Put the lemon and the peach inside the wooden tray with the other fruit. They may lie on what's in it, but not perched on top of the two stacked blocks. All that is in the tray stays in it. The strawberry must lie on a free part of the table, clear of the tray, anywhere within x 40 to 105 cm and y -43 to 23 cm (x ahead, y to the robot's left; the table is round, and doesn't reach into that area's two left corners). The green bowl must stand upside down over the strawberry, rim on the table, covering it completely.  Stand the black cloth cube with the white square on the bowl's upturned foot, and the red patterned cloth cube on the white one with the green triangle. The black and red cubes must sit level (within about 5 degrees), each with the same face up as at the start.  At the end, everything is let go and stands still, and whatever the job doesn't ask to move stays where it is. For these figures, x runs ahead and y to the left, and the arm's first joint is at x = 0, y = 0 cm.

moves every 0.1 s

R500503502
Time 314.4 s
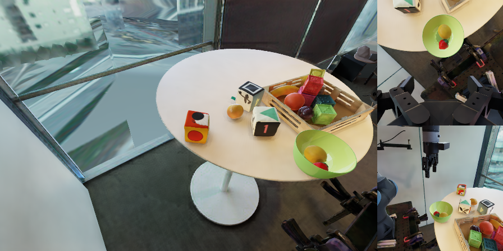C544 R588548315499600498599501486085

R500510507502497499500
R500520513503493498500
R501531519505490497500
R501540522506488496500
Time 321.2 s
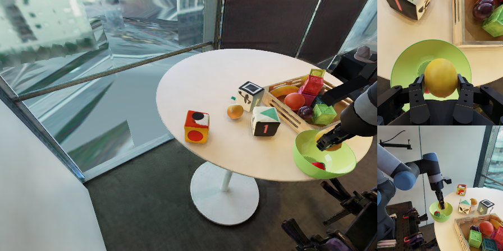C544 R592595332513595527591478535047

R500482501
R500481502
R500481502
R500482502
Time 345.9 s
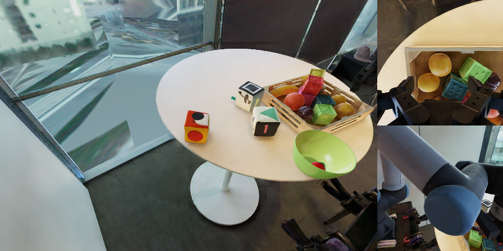C544 R646589385500600500408500461085

R501497500
R500498500
hold
hold
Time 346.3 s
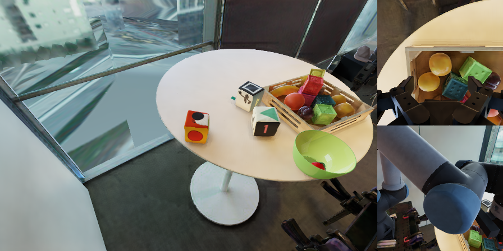C544 R646588385500600500408500461085

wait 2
R494500503500498500500
R476500509500494500500
R449501518500488500500
R420503523499482500500
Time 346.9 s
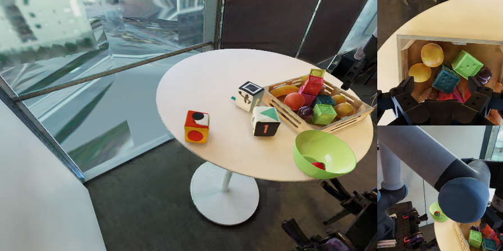C544 R634588389500600501412501453085

R394505524499477500500
R372506518499473500500
R354508508500471501500
R343510493499469501500
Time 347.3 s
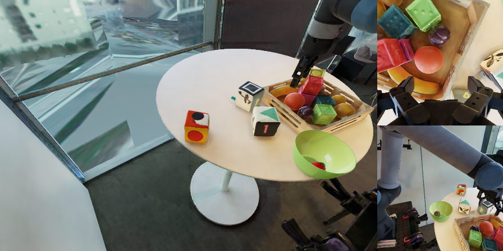C544 R595588396500600501429501430085

R397508490499480500500
R396509479499480500500
R386511466500478500500
R398510469500480500500
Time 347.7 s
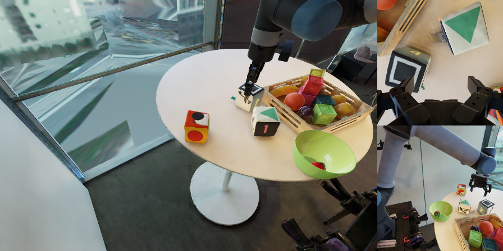C544 R546591388500600501456500410085

R408511462499482499500
R410511455499482499500
R390513440499478500500
R418511448500483500500
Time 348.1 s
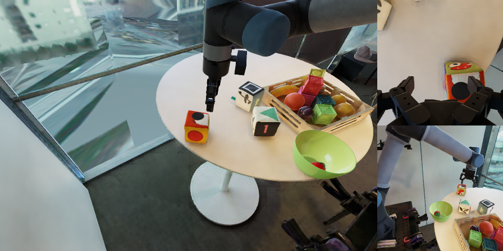C544 R512594372500600500477500403085

R450509465499489500500
R478506483499495500500
R494505496
R499504500
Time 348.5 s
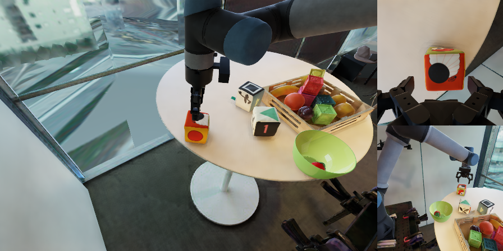C544 R503595366500600500484500401085

R499504500
R500504499
R500504499
R500503499
R500502500
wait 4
R500506498
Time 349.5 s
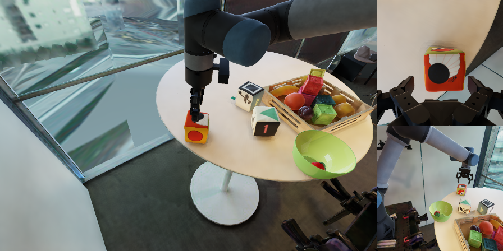C544 R503595366500600500484500401085

R501512495
R501512495
R500512496
R500513498500499500500
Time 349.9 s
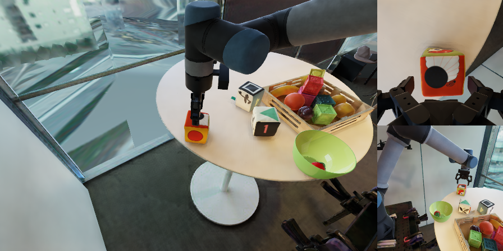C544 R504600364500600500484500401085

R500513498
R500513498
R500513499
R500513499
